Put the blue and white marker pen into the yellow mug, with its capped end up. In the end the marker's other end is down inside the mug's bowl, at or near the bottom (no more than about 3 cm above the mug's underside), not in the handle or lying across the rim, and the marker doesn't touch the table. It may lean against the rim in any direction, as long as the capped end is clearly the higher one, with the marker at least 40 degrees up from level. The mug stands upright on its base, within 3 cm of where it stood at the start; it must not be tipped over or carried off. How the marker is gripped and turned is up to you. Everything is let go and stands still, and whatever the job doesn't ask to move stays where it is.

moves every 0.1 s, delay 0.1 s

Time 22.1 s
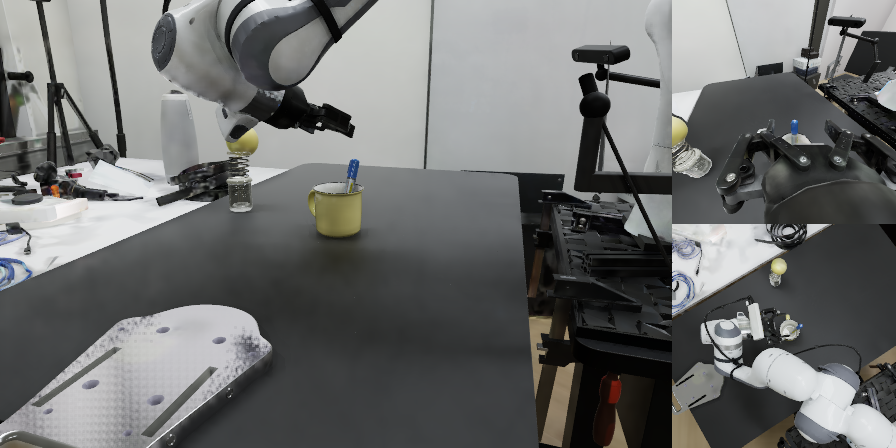C517 R503521468560538570576500435088e564439428

hold
hold
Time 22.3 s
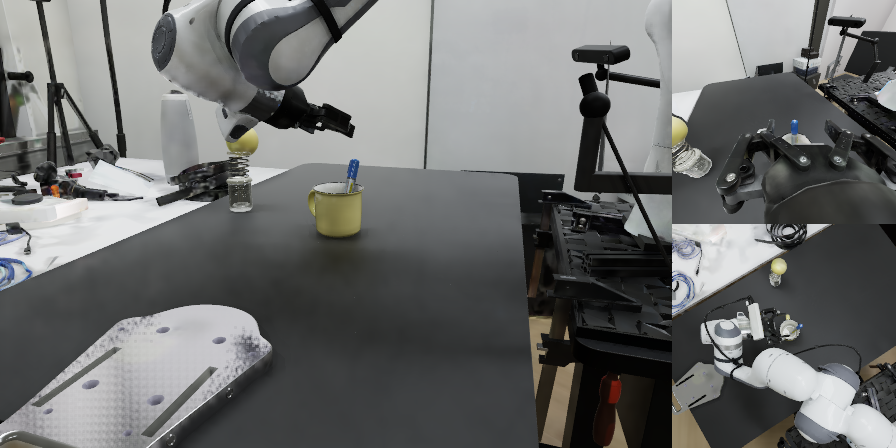C517 R503521468560538570576500435088e564439428

hold
hold
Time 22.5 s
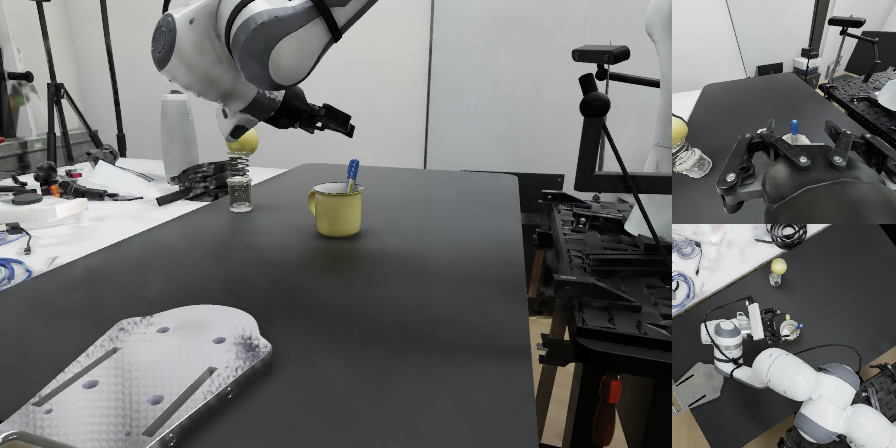C517 R503521468560538570576500435088e564439428

hold
hold
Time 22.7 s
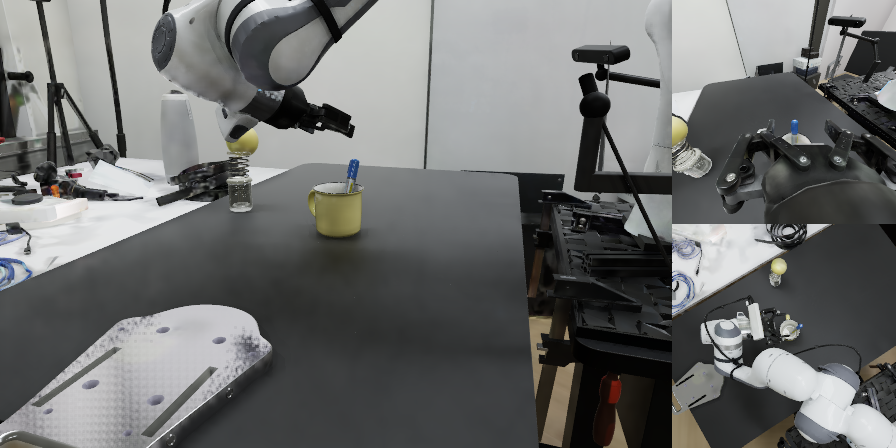C517 R503521468560538570576500435088e564439428

done
